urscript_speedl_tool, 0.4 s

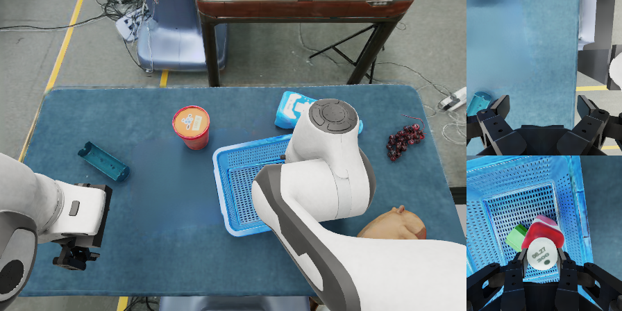R 134 676 209, -1 100 0, -2 0 -100, 36. L -282 560 75, 2 100 -3, -2 -3 -100, 85. Camera 868, -2 92 39, 100 2 0

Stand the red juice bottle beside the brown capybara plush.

speedl(in_tool([-0.002, -0.012, -0.137, 0.00, 0.00, 0.00]), a=5) # right
rq_move(255) # right
speedl(in_tool([0.000, 0.000, 0.000, 0.00, 0.00, 0.00]), a=5) # left
rq_move(0) # left
